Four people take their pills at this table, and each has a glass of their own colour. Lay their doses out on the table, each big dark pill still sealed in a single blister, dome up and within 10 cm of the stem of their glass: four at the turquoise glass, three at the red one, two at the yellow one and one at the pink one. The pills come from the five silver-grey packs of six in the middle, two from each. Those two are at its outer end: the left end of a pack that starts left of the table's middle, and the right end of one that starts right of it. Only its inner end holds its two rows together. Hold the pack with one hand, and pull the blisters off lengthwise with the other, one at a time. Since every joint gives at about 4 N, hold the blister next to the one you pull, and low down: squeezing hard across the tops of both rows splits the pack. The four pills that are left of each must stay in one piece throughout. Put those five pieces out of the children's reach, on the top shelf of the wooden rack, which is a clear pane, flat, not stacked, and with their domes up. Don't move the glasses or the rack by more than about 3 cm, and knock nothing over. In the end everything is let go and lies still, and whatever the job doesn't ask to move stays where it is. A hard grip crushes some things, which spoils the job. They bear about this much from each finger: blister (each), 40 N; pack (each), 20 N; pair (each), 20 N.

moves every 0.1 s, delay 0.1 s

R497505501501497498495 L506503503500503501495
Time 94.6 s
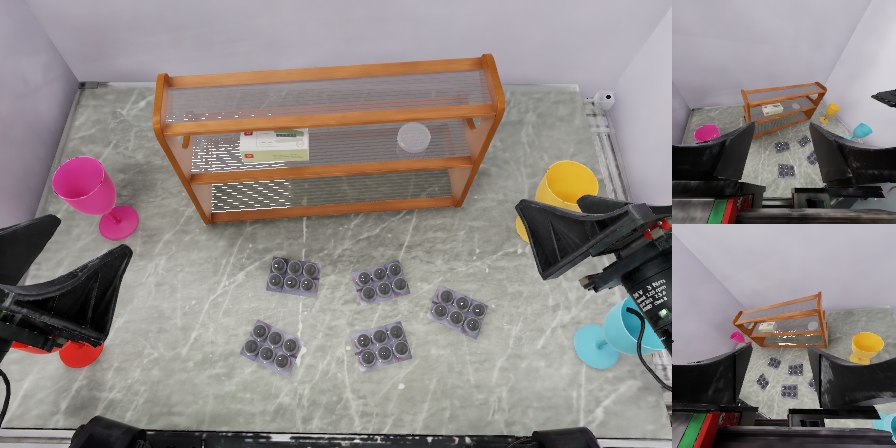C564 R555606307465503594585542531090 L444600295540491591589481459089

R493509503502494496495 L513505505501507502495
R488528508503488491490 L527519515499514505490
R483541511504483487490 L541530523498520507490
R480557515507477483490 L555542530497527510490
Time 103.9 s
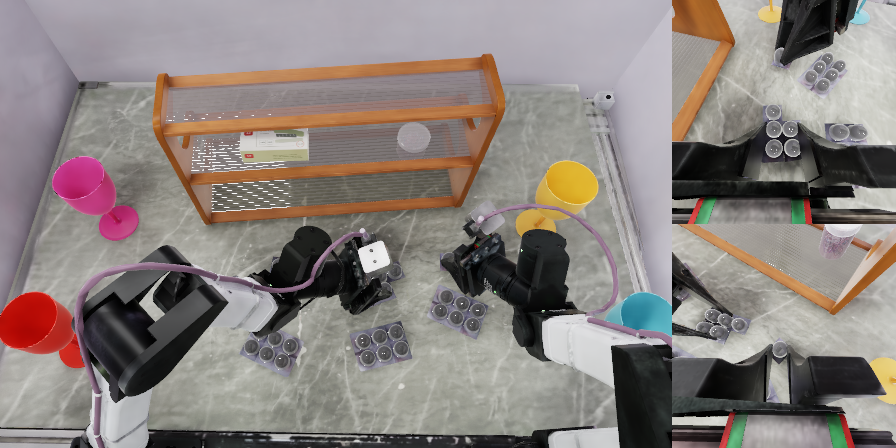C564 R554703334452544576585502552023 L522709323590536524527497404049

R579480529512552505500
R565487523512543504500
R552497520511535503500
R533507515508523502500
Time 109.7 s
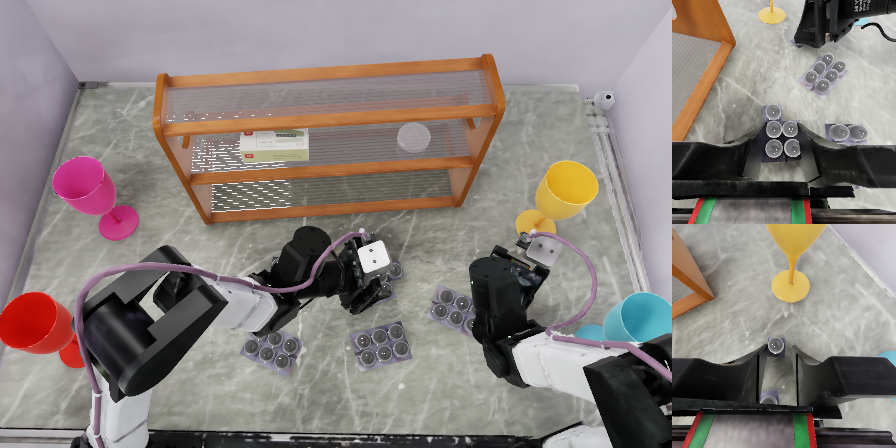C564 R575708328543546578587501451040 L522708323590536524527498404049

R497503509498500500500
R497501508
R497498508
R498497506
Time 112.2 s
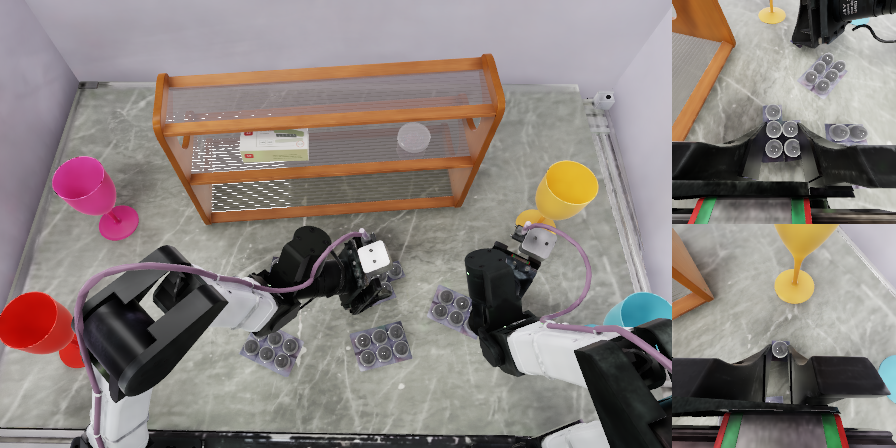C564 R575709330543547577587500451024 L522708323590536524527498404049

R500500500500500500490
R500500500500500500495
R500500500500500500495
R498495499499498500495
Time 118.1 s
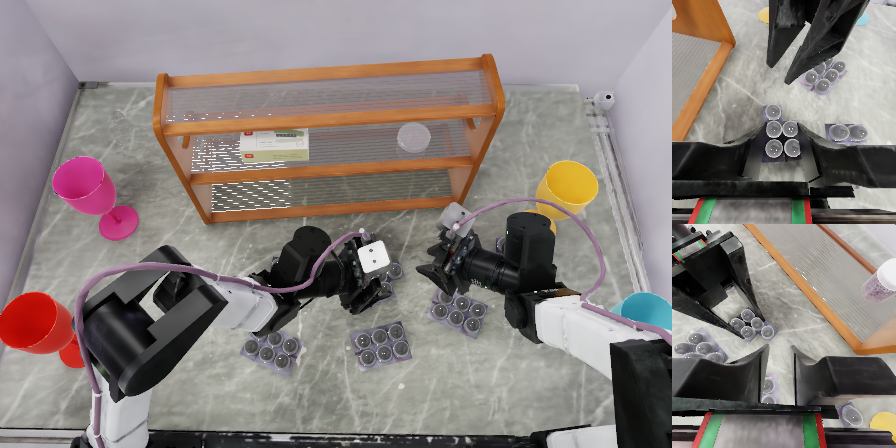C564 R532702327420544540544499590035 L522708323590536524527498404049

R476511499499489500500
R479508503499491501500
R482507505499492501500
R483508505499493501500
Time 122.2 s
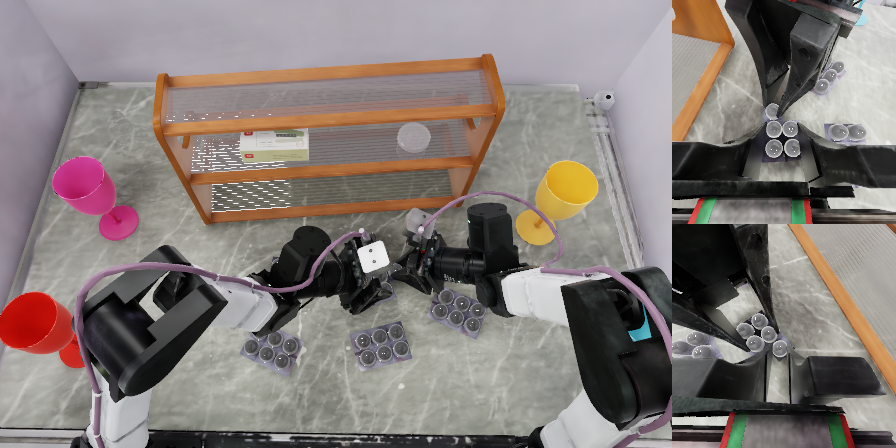C564 R525708328415545527532504595023 L522708323591535523526497403049

R519487506499504498500 L496494501499498501500
R518480507500507498500 L493486501498497502500
R524471508502516498500 L487465501498495502500
R534465512504527498500 L482443501499492501500
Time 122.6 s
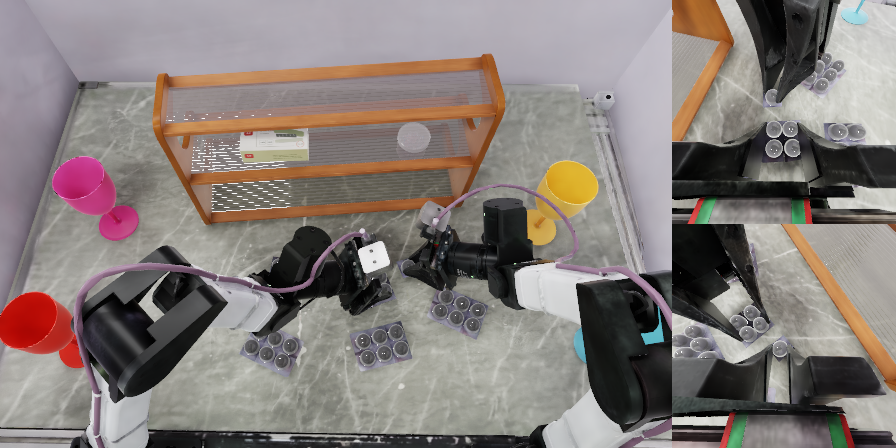C564 R531705330417547532538504593023 L521708323589538523527496404049

R550474513501541498500 L476418505500487499500
R562487513499551499500 L472406507500483499500
R570496513498557501500 L467408509498479500500
R575498512499559502500 L464413512496476502500
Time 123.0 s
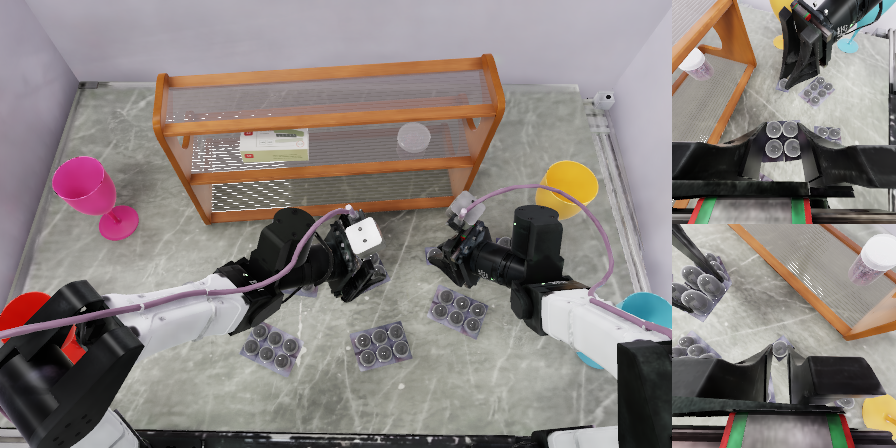C564 R546700332438549561570501571023 L515681324587534535538499408049

R580493510501561503500 L463417517495472502500
R582489508504561502500 L460420520495469503500
R580488505506560502500 L456421523495466503500
R578491503506558502500 L452420525495463502500
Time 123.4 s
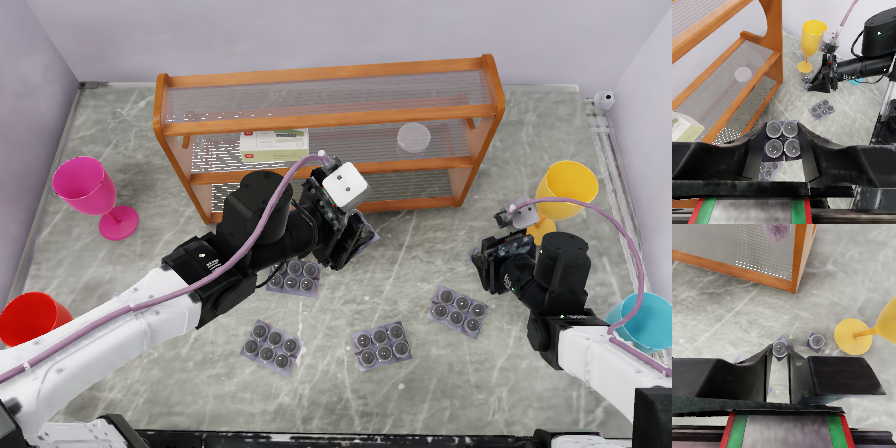C564 R567700333478550584597502525023 L507653330576534556560499420049

R567501503506550502500 L445422532497459501500
R557509503506543501500 L439425538498455501500
R539515503505530500500 L433440551498452501500
R526517502504520500500 L432457562497449501500
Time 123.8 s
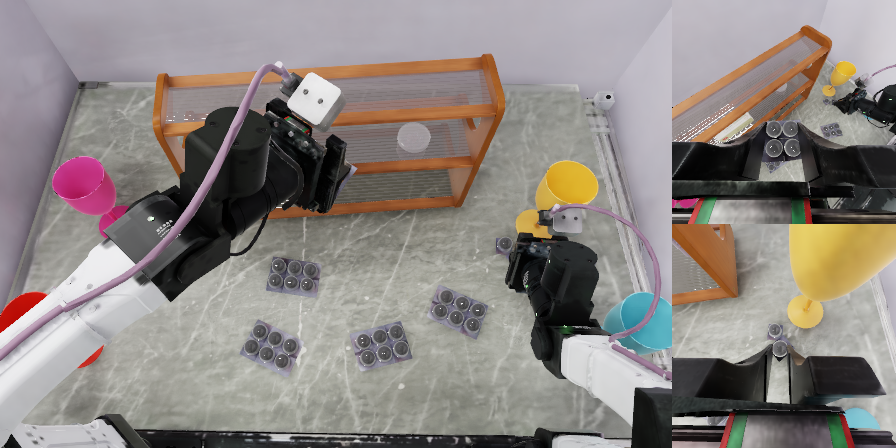C564 R582705333512551585599501485023 L495624341551530581585499447049

R516509502505512500500 L435486569495451502500
R511503502506508500500 L438504569494453502500
R508497502506506500500 L449519559496461501500
R507497499504505500500 L458523549499468499500
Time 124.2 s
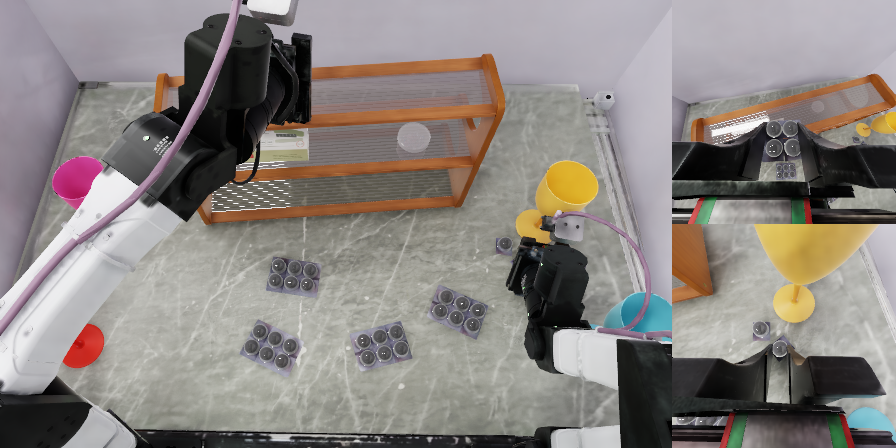C564 R584708334517550585598501479023 L480622365511534593599500488049

R507497498503505500500 L471526531500479498500
R507497498502505500500 L481522520502486497500
R507497498502505500500 L489514511503492497500
R507497498502505500500 L493511506502495498500
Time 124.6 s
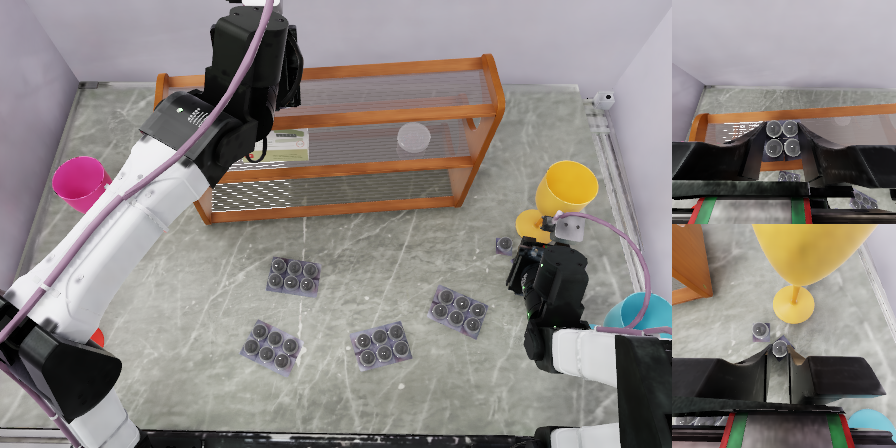C564 R585708334518549585598501479023 L474634372496538592600502503049

R506497498502504500500 L495501504503496498500
R504497498502503500500 L495494504504496498500
R502497499 L494494503503496498500
R501497500 L494494502503496498500
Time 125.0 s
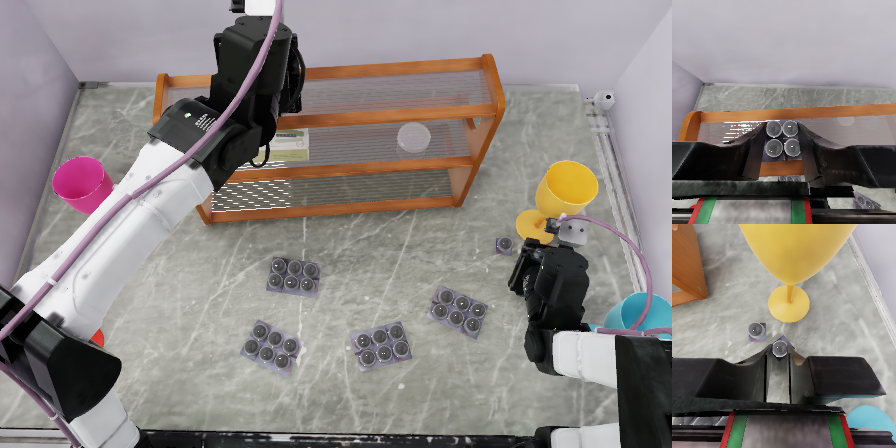C564 R586708333521548585597501475023 L475635373496538592600502503049

R500497501 L494494502503496498500
R499498501 L494494502503497498500
R499498501 L495495502503497499500
L496496501502498499500
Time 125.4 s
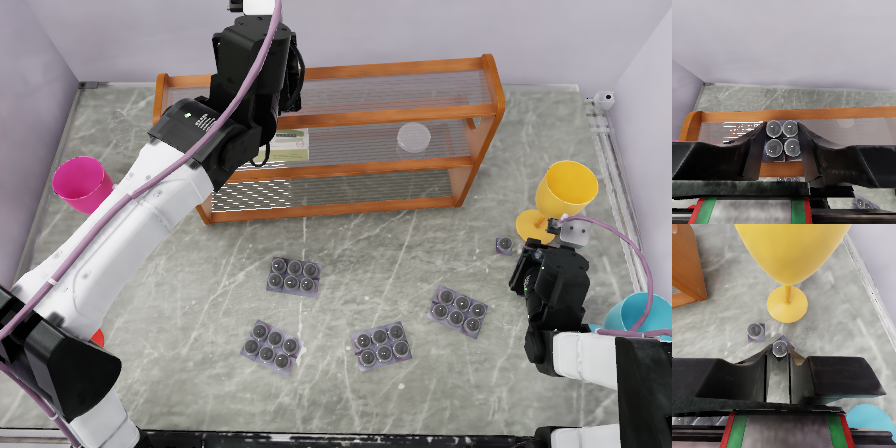C564 R586708333522548585597501475023 L474635373495538593600501505049

L497495500
L499495499
L499496499
L500496499
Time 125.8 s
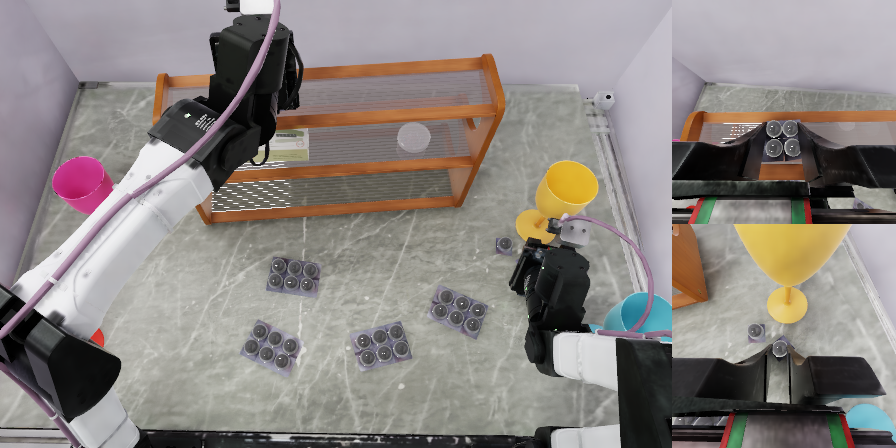C564 R586708333522548585597501475023 L473635374494537593600501507049

L500496498
L500497498
L500497498
L500497498
L500497498
L500497499
L500497499
L500498499
hold
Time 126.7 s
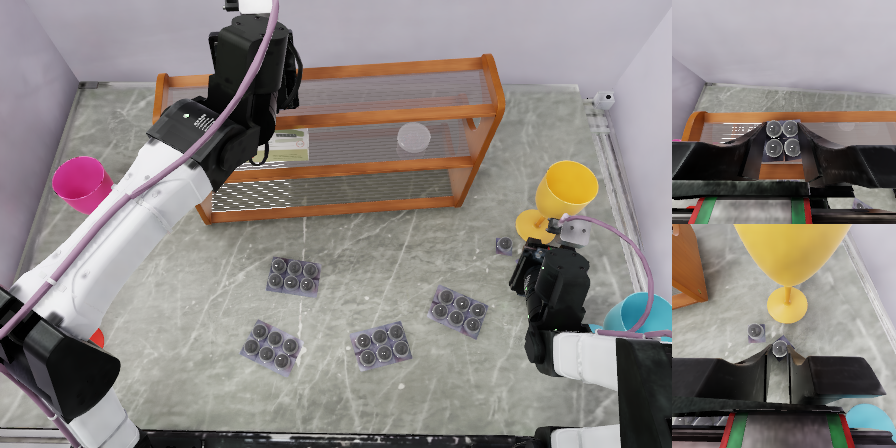C564 R586708333522548585597501475023 L473634374494536593600500507049

hold
hold
hold
hold
R500500500500500500514 L500500500500500500514
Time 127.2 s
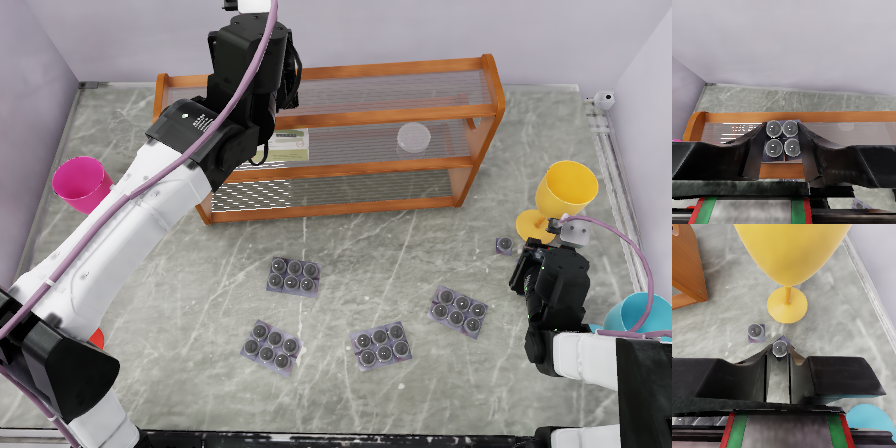C564 R586708333522548585597501475024 L473634374494536593600500507050

R500501500500500500512 L500500500500500500514
R499501500500500500510 L500500500500500500511
hold
hold
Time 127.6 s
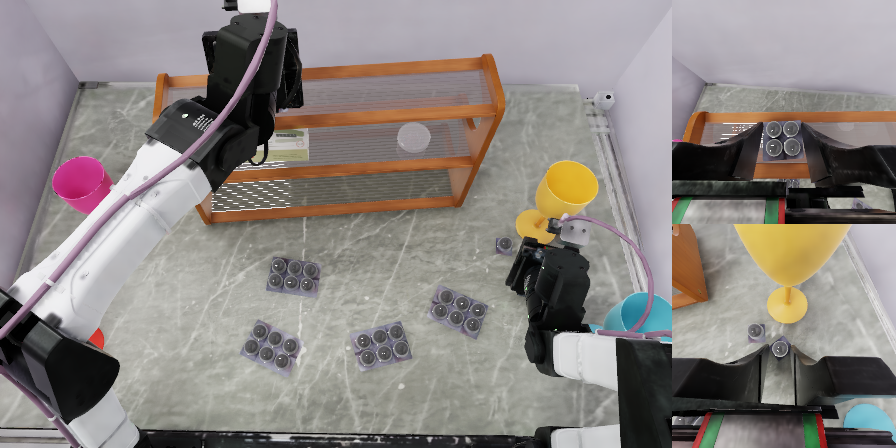C564 R586708333522548585597501475035 L473634374494536593600500507062

hold
R501491499503500500500 L500488498502500499500
R501482498506500500500 L500475497505500497500
R499473494508500500500 L499461491508501495500
R497470490507499500500 L498449486510501494500
R492481486503496499500 L501453475509503495500
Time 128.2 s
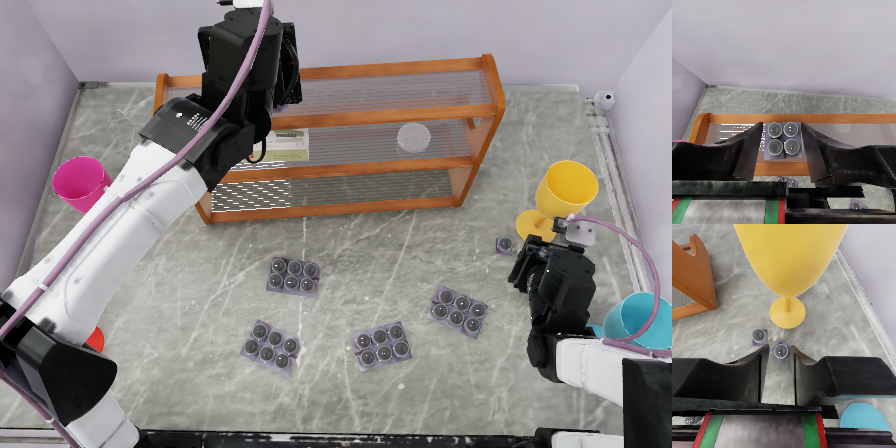C564 R586699334522539590597504475035 L472628372495532595600497507062

R488495483498494499500 L504461469507505496500
R459506484496480498500 L509489452502511498500
R431509486497466497500 L514517439498518502500
R409509491499455497500 L517544436494524505500
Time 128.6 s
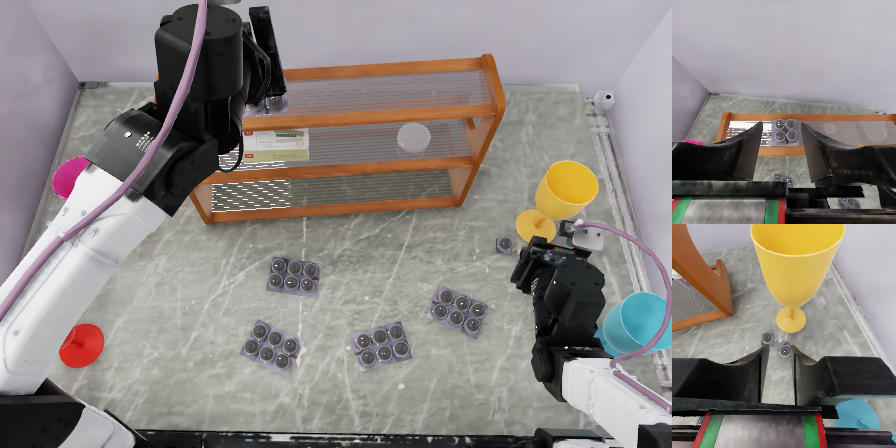C564 R578695331511535593599504487035 L470618358501526597600492501062

R403509495501451497500 L521552441495529505500
R403507497502450497500 L522558452498533505500
R402506496503450497500 L524566458499536506500
R401496495505449499500 L523573465500539506500
